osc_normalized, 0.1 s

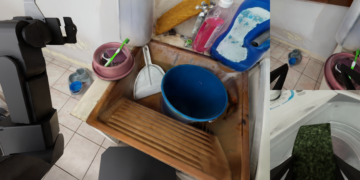R 257 -700 330, 33 -78 -53, -94 -33 -10, 65. L 583 272 500, 88 0 -48, 0 -100 -1, 100. Base. Camera 216 24 742, 49 0 -87, 0 -100 0

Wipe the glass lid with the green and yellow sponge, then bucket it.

[-0.020, -0.060, 0.003, -0.011, -0.009, -0.040, 0.23, 0.000, 0.000, 0.000, 0.000, 0.000, 0.000, -0.99, 0.000, 0.000, 0.000]
